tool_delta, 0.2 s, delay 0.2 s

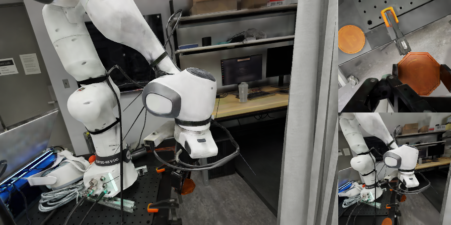R -7 363 431, -22 97 15, 49 -2 87, 62. Camera 478, -4 29 96, 99 14 0

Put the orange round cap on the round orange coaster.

R492428507496502522461
